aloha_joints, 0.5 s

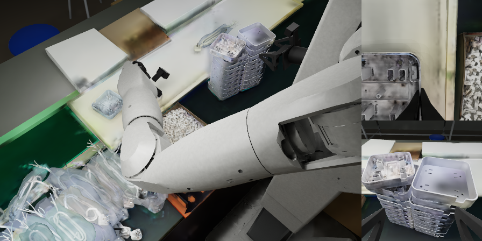R joints 45 -3 -3 133 -4 -19 1, 361 -241 240, 94 1 -35, 1 -100 0, 89. L joints 41 30 -64 -66 -9 23 60, 613 101 34, 1 -31 -95, -100 0 -1, 2. Camera -11 562 980, 41 -40 -82, -70 -71 0
[0.711, 0.519, -1.120, -1.150, -0.149, 0.398, 1.039, 0.02, 0.779, -0.050, -0.053, 2.328, -0.068, -0.336, 0.023, 0.99]

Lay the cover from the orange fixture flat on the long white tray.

[0.703, 0.501, -1.122, -1.110, -0.153, 0.369, 1.020, 0.00, 0.777, -0.048, -0.048, 2.330, -0.064, -0.339, 0.020, 0.99]
